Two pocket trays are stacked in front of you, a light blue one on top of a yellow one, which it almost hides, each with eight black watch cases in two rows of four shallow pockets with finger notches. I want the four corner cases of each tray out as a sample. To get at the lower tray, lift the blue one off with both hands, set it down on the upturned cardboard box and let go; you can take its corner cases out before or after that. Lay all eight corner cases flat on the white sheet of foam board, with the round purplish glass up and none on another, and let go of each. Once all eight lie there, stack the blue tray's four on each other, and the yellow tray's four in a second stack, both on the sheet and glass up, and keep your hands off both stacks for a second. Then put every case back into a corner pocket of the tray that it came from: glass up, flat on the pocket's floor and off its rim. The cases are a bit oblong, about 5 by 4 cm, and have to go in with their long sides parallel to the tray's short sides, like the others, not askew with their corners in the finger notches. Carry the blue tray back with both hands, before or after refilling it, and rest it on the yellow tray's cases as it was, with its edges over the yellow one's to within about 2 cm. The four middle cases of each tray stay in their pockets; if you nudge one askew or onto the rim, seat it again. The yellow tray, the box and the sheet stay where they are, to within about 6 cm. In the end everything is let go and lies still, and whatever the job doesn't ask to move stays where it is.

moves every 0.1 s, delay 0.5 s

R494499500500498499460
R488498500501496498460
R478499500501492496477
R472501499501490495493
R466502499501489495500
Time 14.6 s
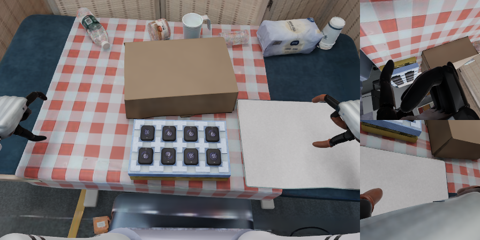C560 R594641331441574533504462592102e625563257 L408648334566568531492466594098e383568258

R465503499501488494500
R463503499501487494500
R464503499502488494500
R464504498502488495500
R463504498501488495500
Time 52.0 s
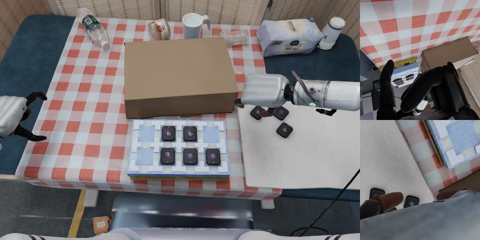C560 R552646342500600499410500543047e601540293 L408648334566568531492466594098e383568258

R476506475500489500500
R476508475500489501500
R479511477500489501500
R481511480499491500500
R487508487500494500500
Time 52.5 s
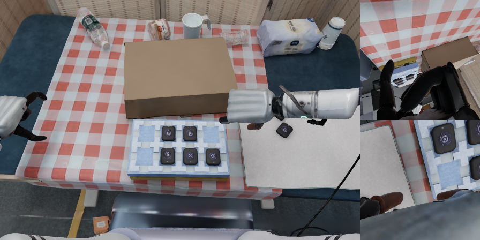C560 R541645330500600500403500524047e599539294 L408648334566568531492466594098e383568258

R490508491500495500500
R492510492500496500500
R493510494500497500500
R494508495500498501500
R496506497
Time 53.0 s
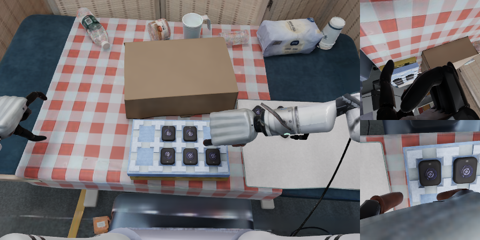C560 R530650319500600500400500507047e597543298 L408648334566568531492466594098e383568258

R498505498500499500500
R498505500
R499506500
R499507500
R499505501
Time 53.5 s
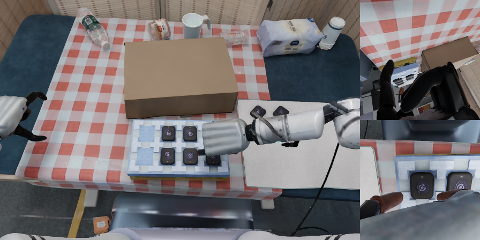C560 R527655315500600500400500501047e595548300 L408648334566568531492466594098e383568258

R499501501
hold
hold
hold
R500503501
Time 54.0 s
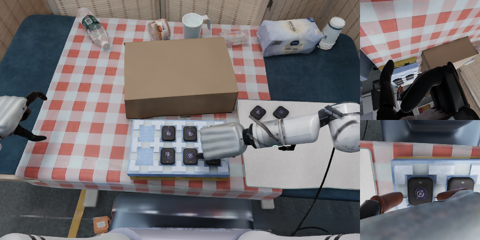C560 R526658314500600500400500500047e595551301 L408648334566568531492466594098e383568258

R500507501
R500508501
R500507501
R500505501
R500505500
R500506500
R501505500500499500469
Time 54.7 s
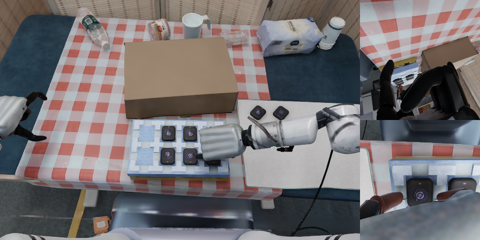C560 R526660315500600500400500500047e595553301 L408648334566568531492466594098e383568258

R501503500500499500469
R500501500500500500486
R500501500500500500486
R500501500500500500486
hold
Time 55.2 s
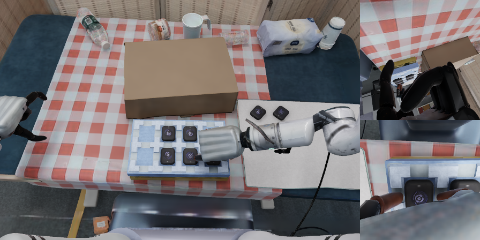C560 R526662315500600500400500500043e595556301 L408648334566568531492466594098e383568258

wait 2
R502494501
R504488502500501499490
R511484508501506500490
R517483514500510500490
R525490519500513500490
R527495521500514500490
R528501521500514500490
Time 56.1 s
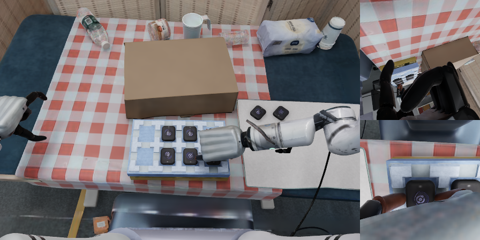C560 R526662315500600500400500500039e596555301 L408648334566568531492466594098e383568258

R527502523501514501490
R528505522501514501490
R528507522500514500490
R527509522500514500490
R526510521500514501490
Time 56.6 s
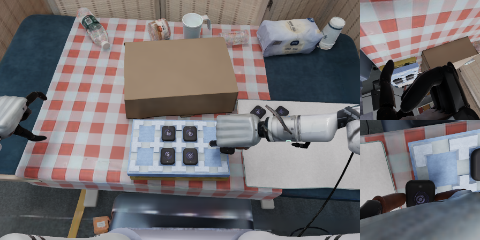C560 R537657322501600499402501519039e601550296 L408648334566568531492466594098e383568258

R526513520501514500490
R525514520501513500490
R523516518500512501490
R520515517500511501490
R513510512500508500490
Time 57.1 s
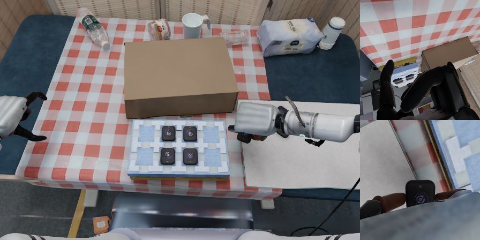C560 R552661333500600499410500543039e607554292 L408648334566568531492466594098e383568258

R509509509500506500490
R508510508501505501490
R508510506500504500490
R506507506500503500490
R504506505
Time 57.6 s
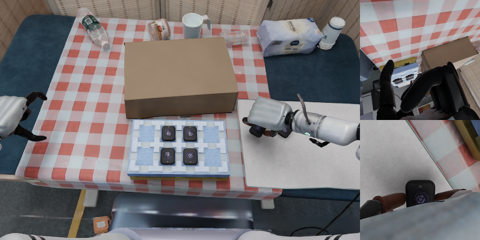C560 R564669341500600500421500561039e609561289 L408648334566568531492466594098e383568258

R503505504501502501490
R502506502
R501506502
R501505502
R501505501500501500490
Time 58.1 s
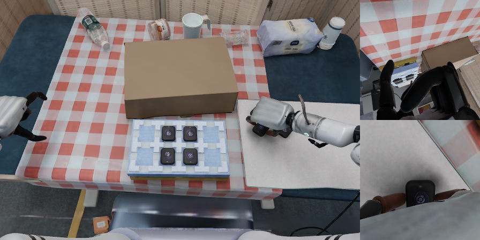C560 R568674344500600499425501567039e609566289 L408648334566568531492466594098e383568258

R501502501
hold
hold
hold
R500500501500500500520 L506500500500501501476
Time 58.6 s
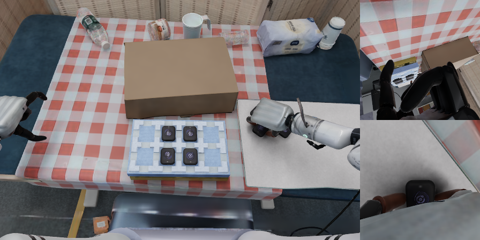C560 R569677345500600500427500568039e609569288 L408648334566568531492466594098e383568258

R500500500500500500520 L512499500500501502476
R500499500500500500510 L523501500499502503492
R499498500500500500505 L531504500499503504500
R497494497498503503524 L536507500499503504500
R494491494496506506524 L536508499499503504500
R491491491495510509512 L537508500499503504500
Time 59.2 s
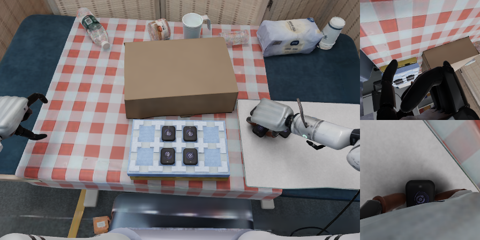C560 R569677345500600500427500568043e609570288 L409648334565570530493466594080e383568259

R490492488493512510505 L536508500499503504500
R490492486492513511500 L537508500499504503500
R490492487492513511500 L536509500499503504500
R490493487492513511500 L537510500499503504500
R489493487493513511500 L538510499498503503500
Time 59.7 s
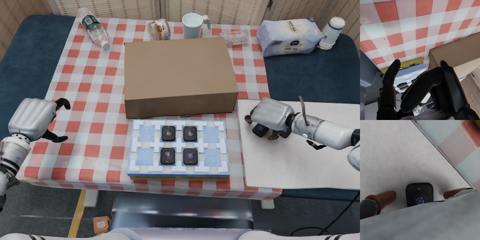C560 R568675343494600496431498573067e610568287 L424651333559577526501467595075e385573261

R489494487493513511500 L536510499498503504500
R489494487492513511500 L537510499499503504500
R490493488492513511500 L535511500499503504500
R490493488493512511500 L533512500499503503500
R490494488493512511500 L524510500499502502500
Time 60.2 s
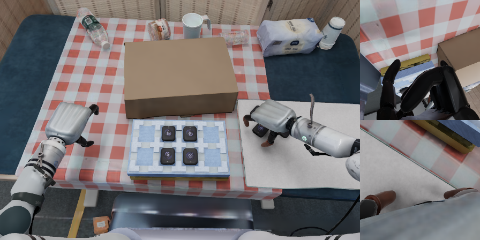C560 R562671337473595487450497587068e613567283 L442657332552583521510470595075e390584265

R489494488493513511500 L517509500499502502500
R488494487493513512500 L508505501
R488495487492513512500 L503501500
R489495488492513511500
R488495488493513511500
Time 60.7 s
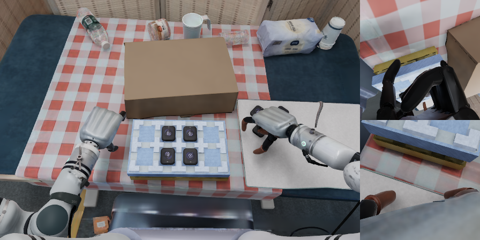C560 R557669330452586484471502596068e616568279 L458662331546587516518473595075e399594269

R488495487493513511500
R489496487493512511500
R493497493495508507500
R495498494496507505500
R494497494496507506500
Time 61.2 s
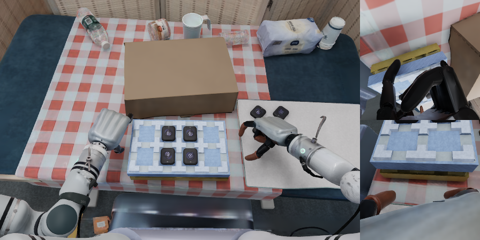C560 R551666324432572487493511599068e618571274 L462664330545588515520474594075e401597270

R494498493496506506500
R496498496497505505500
R496499496498506505500
R495500495498506504500
R495500494497505505500
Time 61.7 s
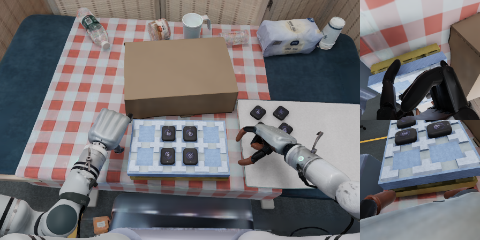C560 R547665319421560493507520598068e619575271 L461664330545588515520474594075e401597270

R496500495497504504500
R498500497498502502500
hold
hold
hold
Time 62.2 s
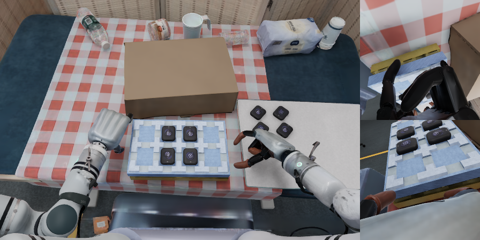C560 R544665317415553498514526595068e619578268 L461664330545588515520474594075e401597270

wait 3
R494500500 L507500501
R487500500 L514500501
R483499499 L517500500
R485498498 L514500499
R488497498 L510499499
R487495496 L511499498
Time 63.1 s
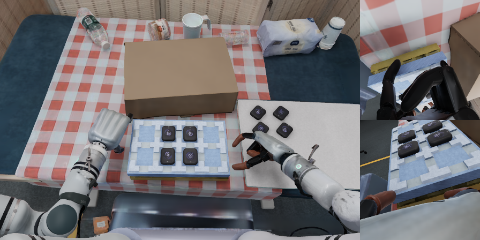C560 R543665316414551499516529594068e619579267 L462664331544588515520474594075e402597270

R488492496 L511495497
R489489496 L511492498
R489485496500498502500 L511486499500502497500
R488482496501498502500 L510483499501502497500
R488486496500497502500 L510488499501501497500
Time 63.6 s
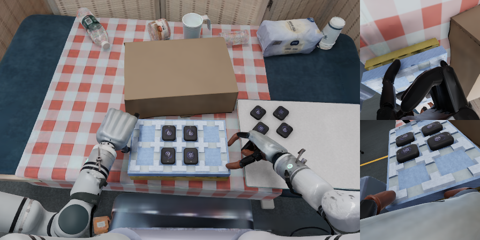C560 R539665316415552501519528594068e616582269 L466664331543589516519474595075e405600271

R489492496500497503500 L510495499500502497500
R489495496500497503500 L511497499500502497500
R489496496500497502500 L511497499500502498500
R489497496500497502500 L511497498500502498500
R489496496500497502500 L511497498500502497500
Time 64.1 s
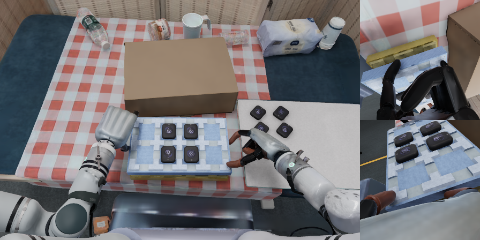C560 R539661316415553502520528594068e617581270 L466660330542589517518474595075e405599271

R489496496500497502500 L511498498500502497500
R489496496500497502500 L511498498500502497500
R489488499500497503500 L510489499500502497500
R488479501500496503500 L509480500500501497500
R487470508500495502500 L507472507500500497500
